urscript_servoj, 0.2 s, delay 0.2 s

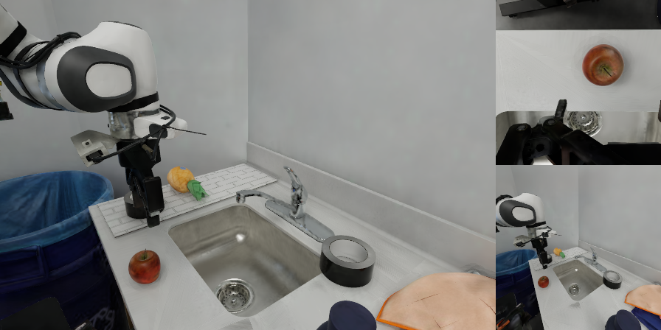R joints 1 -13 22 -153 8 139 26, 367 154 149, -4 0 -100, 16 99 -1, 88. Camera 165 -341 455, 65 66 -37, 71 -70 -1
servoj([0.0152, -0.2201, 0.3908, -2.6753, 0.1471, 2.4282, 0.4452])
rq_move(0)

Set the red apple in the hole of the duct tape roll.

servoj([0.0346, -0.2312, 0.4178, -2.7567, 0.1582, 2.5375, 0.4743])
